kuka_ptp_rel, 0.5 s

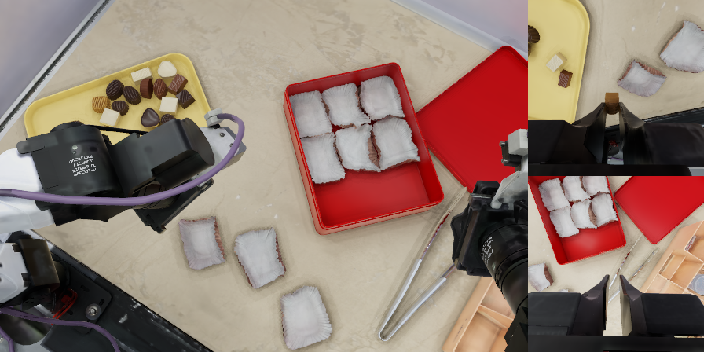R joints 20 84 77 -38 -6 -6, 361 -157 206, 61 32 -72, 46 -89 0, 13. L joints -33 72 53 -54 -6 -14, 197 188 102, 29 -7 -95, -31 -95 -3, 19. Camera 153 -2 751, 22 14 -96, 53 -85 0

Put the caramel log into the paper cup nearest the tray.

R: GRIP(13.3)
L: PTP_REL {A1 -6.22, A2 2.02, A3 0.86, A4 1.60, A5 2.40, A6 6.69}
L: GRIP(13.9)
